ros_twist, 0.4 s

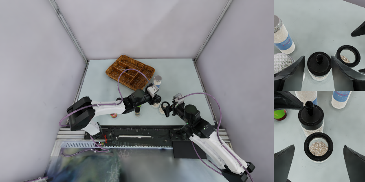R 177 -188 144, 79 49 -36, 53 -85 0, 85. L 237 -107 177, 52 -83 -22, -85 -53 0, 45. Camera -119 10 848, 50 3 -87, 1 -100 -2

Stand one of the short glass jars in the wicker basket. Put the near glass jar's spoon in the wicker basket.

right_twist: {linear: {x: 0.019, y: 0.017, z: -0.035}, angular: {x: 0.03, y: -0.02, z: 0.02}}
right_gripper: {position: 0.085}
left_twist: {linear: {x: 0.001, y: -0.023, z: -0.032}, angular: {x: -0.03, y: -0.03, z: 0.00}}
left_gripper: {position: 0.046}
